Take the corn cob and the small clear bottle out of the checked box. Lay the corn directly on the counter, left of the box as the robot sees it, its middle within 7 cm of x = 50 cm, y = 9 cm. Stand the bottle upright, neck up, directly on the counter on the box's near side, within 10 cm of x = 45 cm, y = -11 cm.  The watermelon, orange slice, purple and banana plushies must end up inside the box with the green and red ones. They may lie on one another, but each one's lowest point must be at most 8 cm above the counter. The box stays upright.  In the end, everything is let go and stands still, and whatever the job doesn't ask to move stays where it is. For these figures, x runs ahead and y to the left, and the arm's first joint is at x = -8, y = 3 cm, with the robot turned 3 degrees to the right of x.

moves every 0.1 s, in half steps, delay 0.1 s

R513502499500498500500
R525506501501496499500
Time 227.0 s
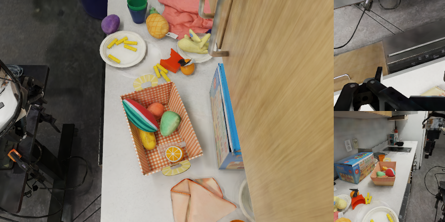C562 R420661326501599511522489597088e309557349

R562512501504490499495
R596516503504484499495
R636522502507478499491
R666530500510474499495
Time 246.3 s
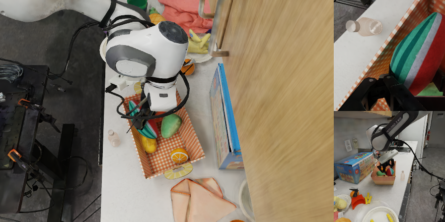C562 R485696339476596483554527579056e393579358

R497504500
R497504500
R497504500
R497504500
R500490500500496500490
R503478500500490497490
R509452498502480493490
R513428494502468490490
R519418483504448486490
R523414474505434482490
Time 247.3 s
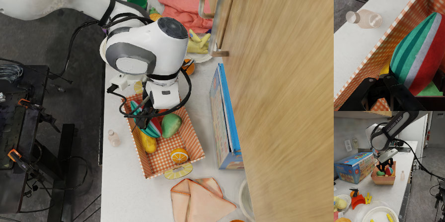C562 R488693338480596481548526584056e392579358

R526432460508416476490
R527452449509402474490
R525468441509394471490
R525476438507390472490
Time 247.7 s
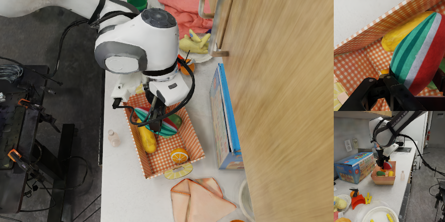C562 R498686333501598480515520597056e388574356

R521482449507394472490
R521486460509400474490
R517498471508412476490
R514510480508422479490
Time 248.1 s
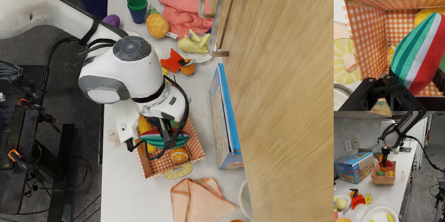C562 R504688323522597489468518593056e386573348

R510524491507442483490
R509536498504458486490
R507542505502470490490e511516461
R505542509502476490490e512518465
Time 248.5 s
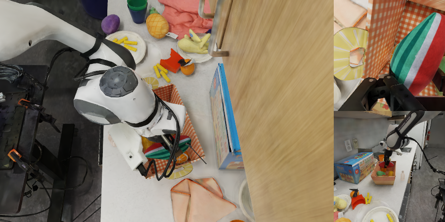C562 R506694319530595498446519582056e387575342

R504530507502482493490
R501516504502484493490
R495512507502488496490
R495512507502490496490
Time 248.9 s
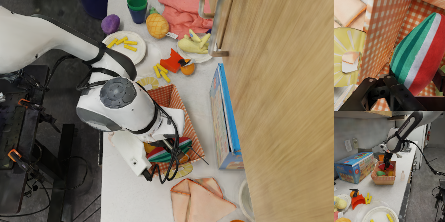C562 R507698319533594501441520578056e389577338

R494514508501492499490
R494514508501494499490
R494514508501494499515
R494514508501494499515
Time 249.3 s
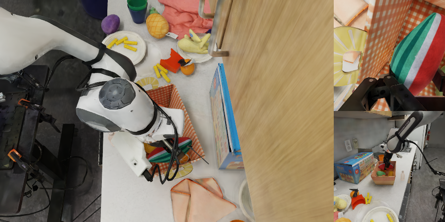C562 R508698319534594501441521578056e389577338

R494514508501494499515
R497510508501494499509
R500494506500494497500
R501482501
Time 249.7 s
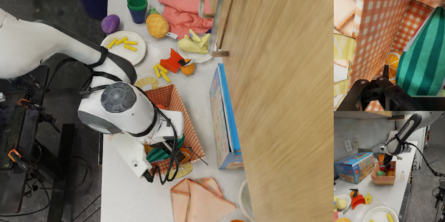C562 R507703320533594502439520577071e391579337

R499476499
R497478500
R496482501
R494488502
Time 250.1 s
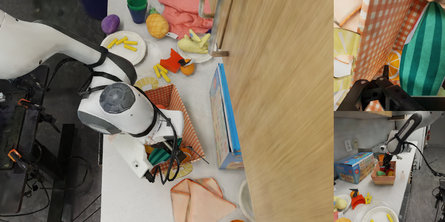C562 R508701320535594502439521576071e390578337

R490496504
R489502502
R491504502
R496504501
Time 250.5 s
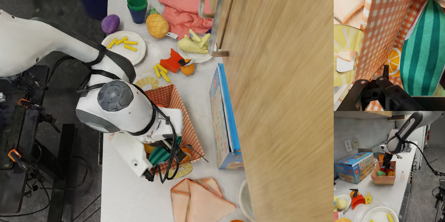C562 R507700320535594502439521576071e390577337

hold
hold
hold
R501488499
